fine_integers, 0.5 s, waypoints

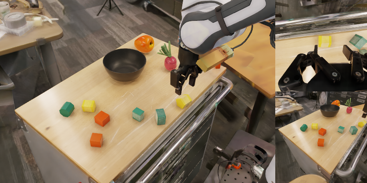R 379 -96 85, -1 3 -100, 13 99 3, 67. Camera 56 544 686, 48 -58 -66, -77 -64 0
37917,-9587,8458,-2040,-31269,-465,6692

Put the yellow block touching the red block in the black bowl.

37916,-10376,7527,-2533,-31278,-44,6709
